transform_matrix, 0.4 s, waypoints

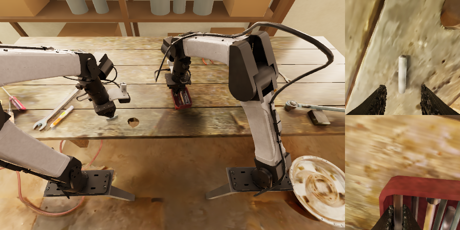R 375 -27 32, 1 12 -99, 20 -97 -12, 10. L 259 246 44, 0 0 -100, -90 -43 0, 35. Camera -83 1 556, 54 -2 -84, -2 -100 1
right matrix: 0.980 0.201 0.010 0.375 0.198 -0.972 0.122 -0.027 0.035 -0.118 -0.992 0.032; gripper: 0.010
left matrix: 0.434 -0.901 -0.003 0.259 -0.901 -0.434 0.002 0.246 -0.003 0.001 -1.000 0.044; gripper: 0.035

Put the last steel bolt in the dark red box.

right matrix: 0.979 0.206 0.004 0.375 0.204 -0.972 0.120 -0.031 0.029 -0.116 -0.993 0.024; gripper: 0.000
left matrix: 0.438 -0.899 -0.005 0.259 -0.899 -0.439 0.008 0.246 -0.009 0.001 -1.000 0.045
